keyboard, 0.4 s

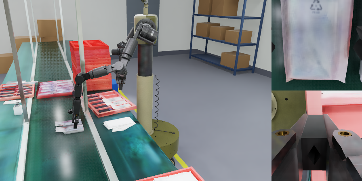R -140 756 2128, -3 96 -29, -89 -15 -43, 0. L -433 816 1516, -17 98 -6, -34 0 94, 74. Base. Camera 849, 0 34 94, 100 0 0

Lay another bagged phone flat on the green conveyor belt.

L> d53 r42 w58 i3 q4 l6 z2 B 0 0 -0.1
